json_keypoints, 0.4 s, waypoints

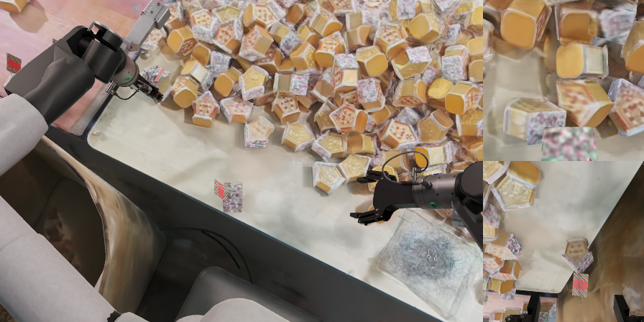R 411 -51 210, -12 57 -81, -98 -20 0, 65. L 445 470 135, 22 -1 -98, -6 -100 0, 44. Camera 106 55 1101, 28 14 -95, 45 -89 0
{"right": {"points": [425.1, -119.7, 307.6, 452.3, -42.1, 210.5, 369.4, -59.4, 210.4]}, "left": {"points": [419.2, 471.4, 252.3, 443.4, 437.6, 135.2, 447.6, 501.9, 135.2]}}

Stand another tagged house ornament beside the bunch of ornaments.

{"right": {"points": [425.2, -119.8, 307.8, 452.9, -42.1, 210.7, 369.1, -59.5, 210.5]}, "left": {"points": [416.2, 511.8, 238.0, 443.9, 513.0, 120.8, 436.3, 531.5, 120.9]}}
